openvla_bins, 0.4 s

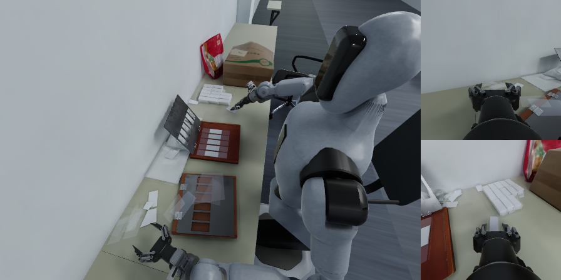R 164 -230 1377, -54 21 82, 61 -57 55, 59. L -255 354 731, -82 -20 54, 53 -63 57, 90. Camera 876, 0 -68 -73

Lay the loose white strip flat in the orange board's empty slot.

126 130 134 128 132 131 164 128 128 128 128 128 128 255
